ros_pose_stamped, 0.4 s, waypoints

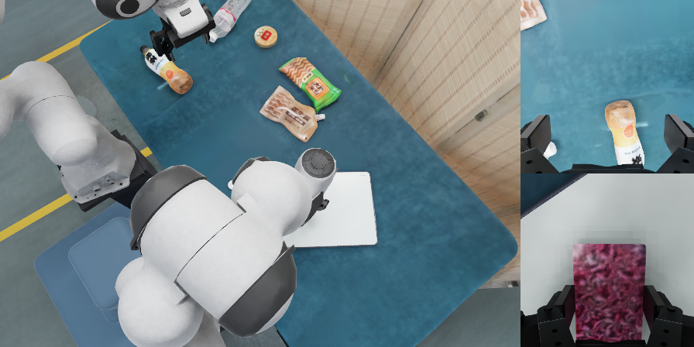R 399 -166 34, -1 -1 -100, 43 -90 1, 51. L 331 245 323, 1 1 -100, -100 2 -1, 85. Camera 172 -295 1089, 16 24 -96, 83 -56 0
right_pose: {position: {x: 0.3994, y: -0.1663, z: 0.0336}, orientation: {x: 0.976, y: 0.218, z: -0.005, w: 0.004}}
right_gripper: {position: 0.0512}
left_pose: {position: {x: 0.3307, y: 0.2455, z: 0.3225}, orientation: {x: -0.699, y: 0.715, z: 0.002, w: 0.009}}
left_gripper: {position: 0.0850}

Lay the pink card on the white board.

right_pose: {position: {x: 0.4039, y: -0.1706, z: 0.0261}, orientation: {x: 0.974, y: 0.225, z: -0.002, w: 0.000}}
right_gripper: {position: 0.0109}
